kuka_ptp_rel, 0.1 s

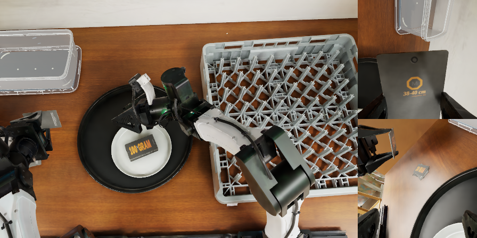R joints 35 114 69 17 -53 23, 332 149 172, -2 96 -26, 70 -17 -69, 78. L joints 34 60 39 -17 27 -76, 309 352 196, 84 -2 -55, 55 10 83, 48. Camera 23 -7 900, 37 1 -93, -3 -100 -2

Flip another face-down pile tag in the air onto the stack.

R: PTP_REL {A1 -0.50, A2 -0.56, A3 -1.98, A4 5.05, A5 -2.36, A6 7.64}
L: PTP_REL {A1 -0.60, A2 -3.03, A3 -2.46, A4 2.73, A5 3.22, A6 -1.59}
L: GRIP(46.0)
